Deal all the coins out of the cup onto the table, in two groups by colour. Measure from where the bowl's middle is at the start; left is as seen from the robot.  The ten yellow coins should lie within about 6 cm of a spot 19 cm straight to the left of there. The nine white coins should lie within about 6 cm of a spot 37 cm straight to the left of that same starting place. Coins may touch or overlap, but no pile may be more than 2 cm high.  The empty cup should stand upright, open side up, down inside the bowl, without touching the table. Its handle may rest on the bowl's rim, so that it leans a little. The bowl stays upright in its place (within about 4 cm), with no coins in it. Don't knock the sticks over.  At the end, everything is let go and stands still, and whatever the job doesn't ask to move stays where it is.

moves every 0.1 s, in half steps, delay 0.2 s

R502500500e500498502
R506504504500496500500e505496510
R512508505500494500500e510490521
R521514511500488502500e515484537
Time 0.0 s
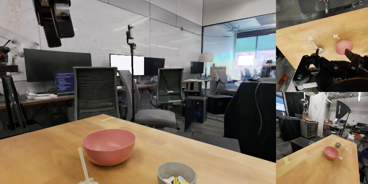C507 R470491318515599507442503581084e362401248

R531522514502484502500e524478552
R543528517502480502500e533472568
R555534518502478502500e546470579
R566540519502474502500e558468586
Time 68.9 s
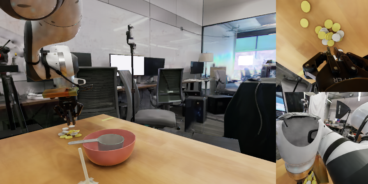C507 R420562438506600507400506493016e445452326

R498514506500500500520
R496514506500500500512
R498514506
R498512506
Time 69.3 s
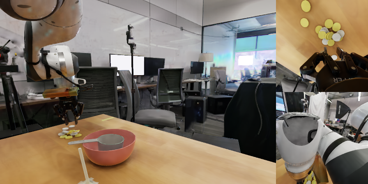C507 R420562438506600507400506493038e445452326

R500512506
R500512506
R500510506
R500508506
R500504504
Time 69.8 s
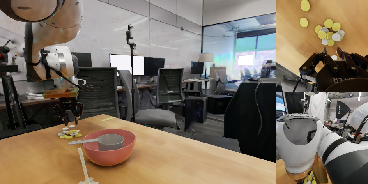C507 R420563438506600507400506493039e445453326

hold
hold
hold
hold
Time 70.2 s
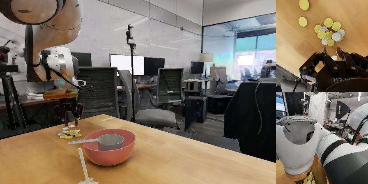C507 R420564439506600507400506493039e445453327

R502502496508500499500
R501506492514500497500
R499508488516502499500
R497508484514502499500
R497502482508504501500
R495496486506504502500
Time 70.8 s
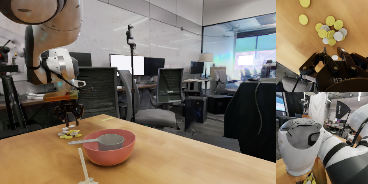C507 R421565439507599511401508492039e446454326

R495492490504504502500
R495490490504504500500
R495490490
R497490490
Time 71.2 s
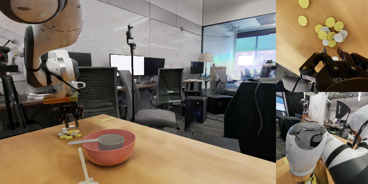C507 R420566439507599513401508492039e447453325

R501490492
R504492494
R504494496
R502498500
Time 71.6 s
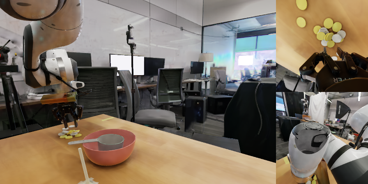C507 R420565438507599514400508494039e447452324

hold
R498502502
R498504502
R498504502
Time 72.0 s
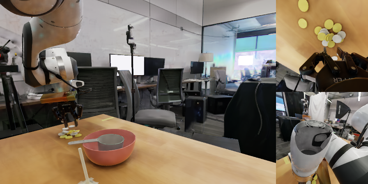C507 R420565437507599514401508494039e447451324

R498504504
R498504504
R498502504
R498502504
R498502504
R498492504499500518500
R498480504499500534500
R498478500489514537500
R498480498482524533500
R494488494474534526500
R485494491467536520500
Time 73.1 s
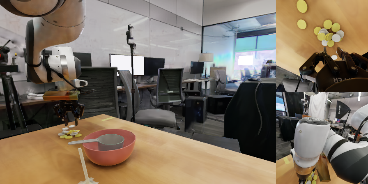C507 R421563437499599512400499498039e448452323

R481498491465540519500
R481500491465542517500
R483502491465544515500
R485506489463544511500
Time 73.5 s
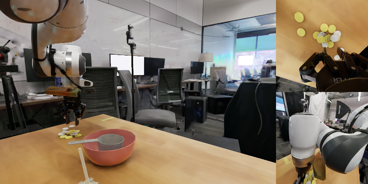C507 R421562436493600501402493517039e447454325

R489508489463546509500
R489512491462546507500
R489512491464546507500
R489514491464546507500
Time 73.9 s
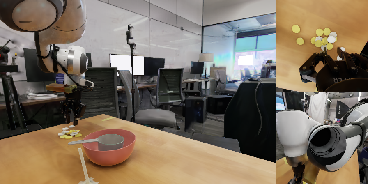C507 R421562435490599489408495540039e443456330

R489514491466546504500
R489516489466548504500
R489518489474534500500
R487520489482520497500
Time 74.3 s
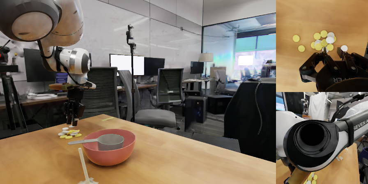C507 R421562435488597478420504560039e438459335

R487522487486510499500
R489522485488506503500
R493522482490504505500
R495524482490502507500
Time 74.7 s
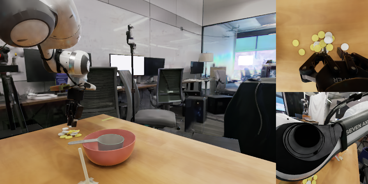C507 R420564436490596475428510568039e434462338

R495524482490502507500
R495524484490500507500
R493524486492500507500
R493522486492500507500
